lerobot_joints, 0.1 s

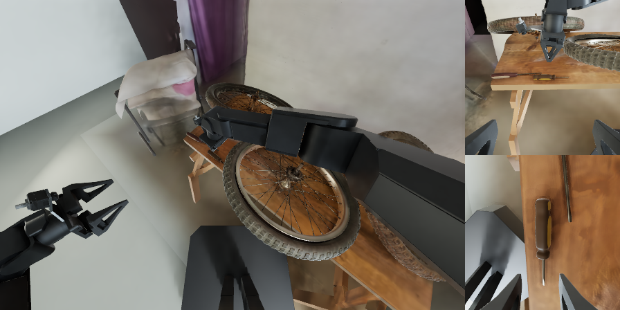R joints -56 -2 86 -61 -64 -15 72, 557 99 102, 1 9 -100, 76 -65 -5, 30. L joints -30 -22 45 103 52 -74 -33, 324 333 238, 71 -64 -29, -67 -74 1, 79. Torso joints 40. Base. Camera 218 24 619, 50 0 -87, 0 -100 0
{"right_j1.pos": -55.7, "right_j2.pos": -1.7, "right_j3.pos": 86.2, "right_j4.pos": -60.8, "right_j5.pos": -63.9, "right_j6.pos": -14.7, "right_j7.pos": 72.0, "right_grip.pos": 30, "left_j1.pos": -29.9, "left_j2.pos": -22.2, "left_j3.pos": 44.6, "left_j4.pos": 103.4, "left_j5.pos": 51.6, "left_j6.pos": -74.4, "left_j7.pos": -32.9, "left_grip.pos": 79, "t1.pos": 40.2, "forward.pos": 0.0, "left.pos": 0.0, "turn_left.pos": 0.0}

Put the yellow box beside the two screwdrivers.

{"right_j1.pos": -57.5, "right_j2.pos": 3.8, "right_j3.pos": 84.5, "right_j4.pos": -70.9, "right_j5.pos": -65.0, "right_j6.pos": -15.1, "right_j7.pos": 74.1, "right_grip.pos": 32, "left_j1.pos": -29.9, "left_j2.pos": -22.2, "left_j3.pos": 44.6, "left_j4.pos": 103.4, "left_j5.pos": 51.6, "left_j6.pos": -74.4, "left_j7.pos": -32.9, "left_grip.pos": 80, "t1.pos": 40.2, "forward.pos": 0.0, "left.pos": 0.0, "turn_left.pos": 0.2}
